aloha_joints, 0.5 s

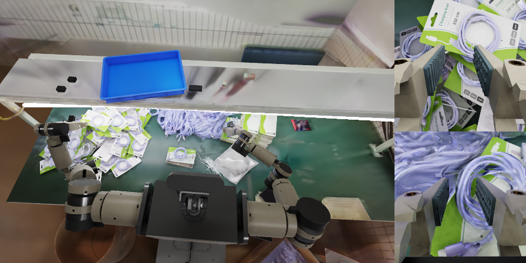R joints 153 -90 18 60 35 -58 -141, 615 -180 62, 58 24 -78, 39 -92 0, 29. L joints -118 -56 70 -108 -36 108 6, 477 696 218, 60 0 -80, 0 -100 0, 29. Camera -107 -5 1242, 50 2 -87, 7 -100 2
[-2.068, -0.981, 1.215, -1.891, -0.637, 1.883, 0.102, 0.39, 2.670, -1.570, 0.318, 1.039, 0.607, -1.014, -2.462, 0.38]

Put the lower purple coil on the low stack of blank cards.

[-2.068, -0.981, 1.215, -1.891, -0.637, 1.883, 0.102, 0.40, 2.668, -1.534, 0.342, 1.146, 0.593, -1.086, -2.443, 0.43]
